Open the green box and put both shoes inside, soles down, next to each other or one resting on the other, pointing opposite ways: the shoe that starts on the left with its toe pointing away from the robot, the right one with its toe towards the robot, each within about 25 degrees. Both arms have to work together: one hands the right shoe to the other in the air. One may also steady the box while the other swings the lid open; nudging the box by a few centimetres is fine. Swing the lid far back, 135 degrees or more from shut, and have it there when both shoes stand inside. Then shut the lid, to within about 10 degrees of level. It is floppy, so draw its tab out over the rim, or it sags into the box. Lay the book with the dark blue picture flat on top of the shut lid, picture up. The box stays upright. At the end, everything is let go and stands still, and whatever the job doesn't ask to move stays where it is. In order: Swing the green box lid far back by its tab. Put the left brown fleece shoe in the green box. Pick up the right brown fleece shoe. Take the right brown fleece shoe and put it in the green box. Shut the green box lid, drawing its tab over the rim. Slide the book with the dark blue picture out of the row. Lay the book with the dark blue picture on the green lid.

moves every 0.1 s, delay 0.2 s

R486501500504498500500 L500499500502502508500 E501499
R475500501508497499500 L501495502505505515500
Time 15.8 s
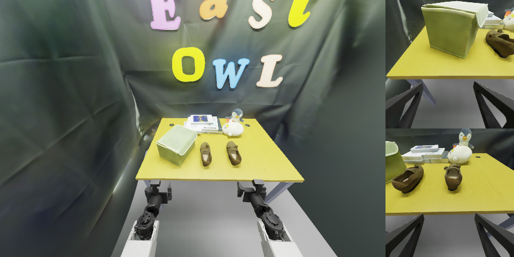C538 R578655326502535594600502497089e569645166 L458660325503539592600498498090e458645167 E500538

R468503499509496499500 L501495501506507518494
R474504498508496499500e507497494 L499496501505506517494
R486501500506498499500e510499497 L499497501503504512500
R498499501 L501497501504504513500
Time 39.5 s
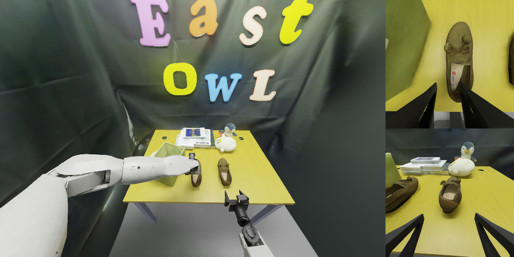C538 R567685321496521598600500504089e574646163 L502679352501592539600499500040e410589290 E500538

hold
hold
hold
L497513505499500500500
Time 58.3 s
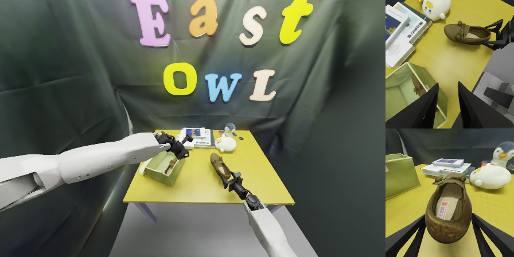C538 R559681353459523588591502542078e593654197 L493638359548583529552499415034e382573279 E500538

R493487505502486500490 L537506490499513501500e522510519
R495487505502487500490 L539509488499513501500
R495487505502487500490 L538513487499513501500
R495487505501487500490 L538513488499513501500
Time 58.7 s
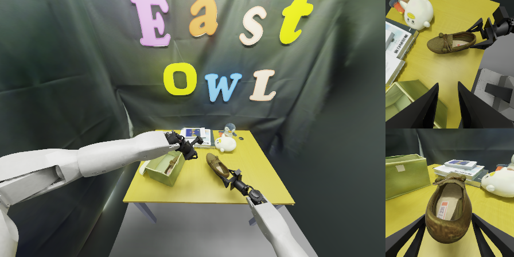C538 R556679353443523579582502558078e600652203 L507638356552583520536501407034e389575286 E500538

R497490504501492499490 L526505494499508500500
R497490504502492500490 L526502495500508500500e519510511
R494491501501489500490 L530505494500510501500e523512513
R492489502501487500490 L535513491499512501500
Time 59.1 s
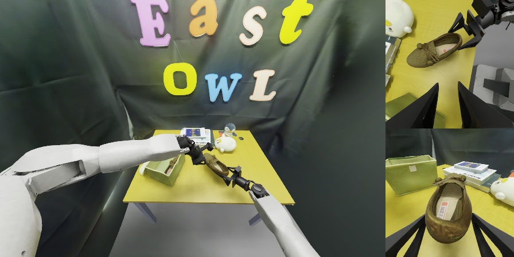C538 R555676355433523570572502569078e607651210 L519643351553584511520499402034e398577293 E500538

R497488504502492500490 L528513485497509501500
R499487507502490500490 L514504493499503500500
R493487504501483501490 Le501508497
R492484506502480500490 L498499502e499508496
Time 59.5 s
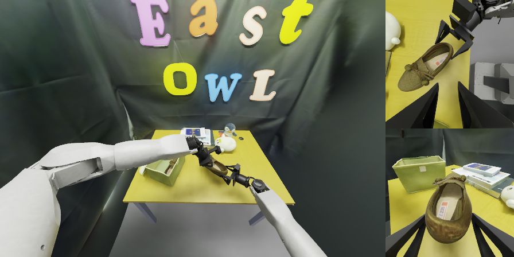C538 R552674355423523560562502579078e610649216 L529647348553585503508498400034e405580297 E500538

R495480510503481500490 L497504498
R496480510502481500490 L497508495
R495482509502481500490
R493483509502482501490 L500497501
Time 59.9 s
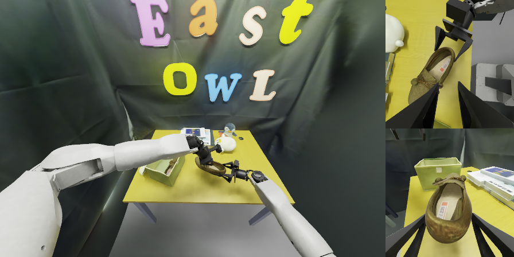C538 R549671355409522536538502593078e614646229 L529646349554584504508500400034e406581297 E500538

R493483508501482501490 L500497501
R496487507501489501490
R496487507502491501490
R495488504501489501490
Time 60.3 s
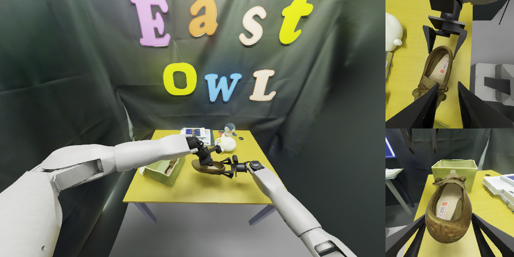C538 R547667357403523512513502599078e615642243 L529646349554584504509499400034e406581297 E500538

R494492502500487500490 L500498500
R493488506501489501490 L500498500e500504498
R494485506502489502490 L500498501e500504498
R494487505501489501490
